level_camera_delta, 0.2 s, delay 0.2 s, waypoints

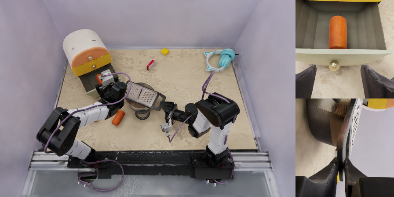R 80 895 446, -89 22 41, -20 -98 9, 9. L -210 840 521, -45 30 84, 87 -3 49, 65. Camera 974, 0 88 47, 100 0 0

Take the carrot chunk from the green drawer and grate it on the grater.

R498499499499499500491 L471469525466499488501
